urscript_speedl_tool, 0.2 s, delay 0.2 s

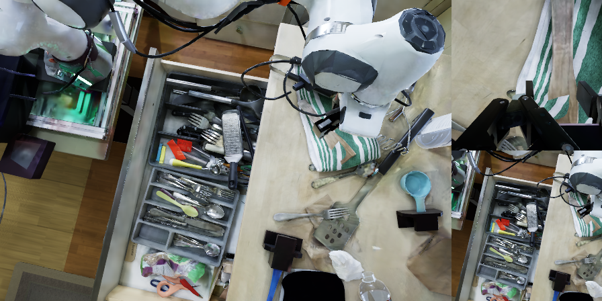R 262 660 126, 2 98 -20, 88 8 48, 51. Camera 750, 0 99 11, 100 0 0

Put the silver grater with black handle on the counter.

speedl(in_tool([0.020, -0.123, 0.015, -0.15, -0.06, 0.22]), a=5)
rq_move(104)
